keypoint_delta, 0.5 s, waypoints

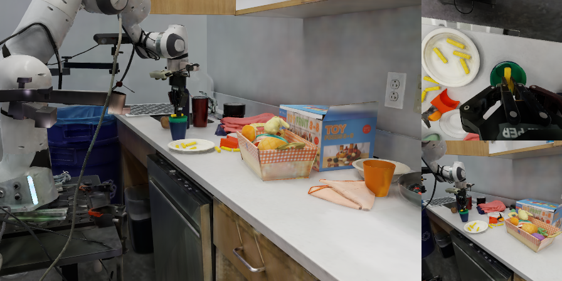R -137 256 1582, -1 100 -2, -53 1 85, 12. Camera 372, 0 23 97, 100 0 0

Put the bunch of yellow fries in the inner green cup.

R500544503495499514508499494
